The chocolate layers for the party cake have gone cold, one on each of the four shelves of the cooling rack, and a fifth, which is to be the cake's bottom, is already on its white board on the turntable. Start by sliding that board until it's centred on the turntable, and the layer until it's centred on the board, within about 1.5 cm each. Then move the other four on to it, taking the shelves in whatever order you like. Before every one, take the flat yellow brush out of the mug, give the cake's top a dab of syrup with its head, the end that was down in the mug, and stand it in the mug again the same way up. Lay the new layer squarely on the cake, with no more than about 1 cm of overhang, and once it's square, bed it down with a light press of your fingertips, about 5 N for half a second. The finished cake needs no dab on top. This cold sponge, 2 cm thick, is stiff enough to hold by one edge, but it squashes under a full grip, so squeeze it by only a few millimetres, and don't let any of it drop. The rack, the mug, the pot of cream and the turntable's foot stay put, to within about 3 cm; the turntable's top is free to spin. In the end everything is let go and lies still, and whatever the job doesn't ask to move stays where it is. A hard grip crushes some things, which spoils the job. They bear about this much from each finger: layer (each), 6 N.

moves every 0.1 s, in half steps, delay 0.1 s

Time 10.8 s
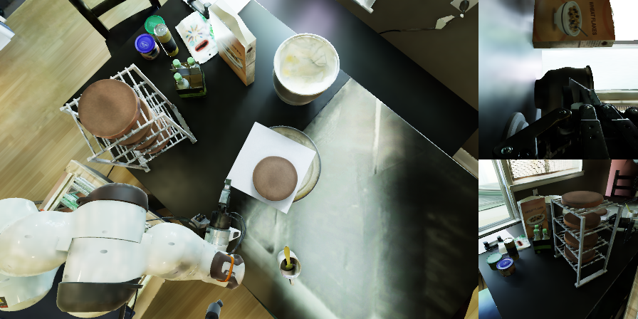C583 R483713256519500598499400500003e437604224

R545500509
R537500507
R535502506
R533504505
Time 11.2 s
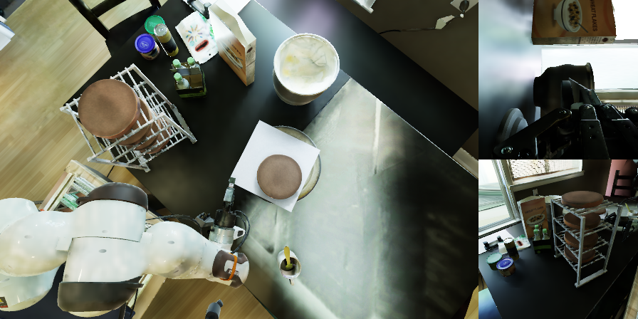C583 R486712257519500598499400501003e437604224

R535506506
R536508504
R536510504
R530510502
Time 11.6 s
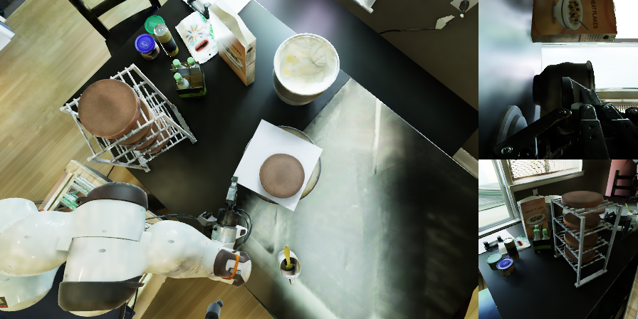C583 R489712258519501598499400501003e437605225

R524510501
R521512499
R519512498
R519512498
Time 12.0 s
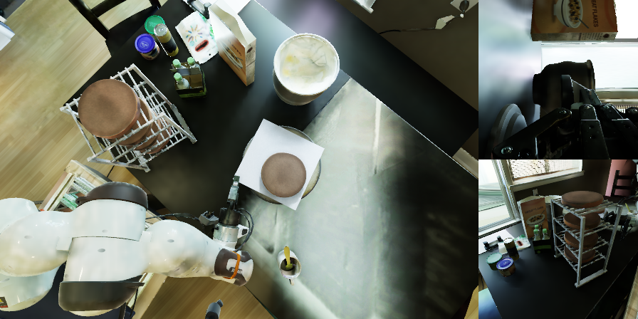C583 R489712258519501598499400501003e437605225

R519512498
R515512496
R510510498
R504508497
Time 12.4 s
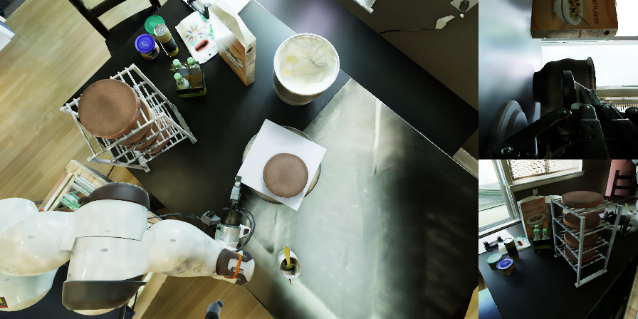C583 R492713258519500598500400500003e438606224

hold
hold
R497496501
R497494501
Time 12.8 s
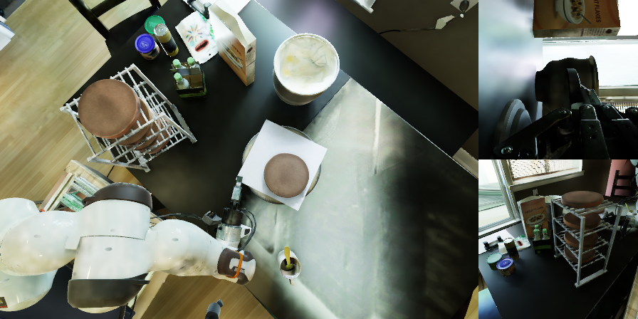C583 R492714258519500598500400500003e438607224

R497494501
R497496501
R497496501
R497496501
R497496501
R497496501
R498498499
R498498499
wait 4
R498498499499500497527
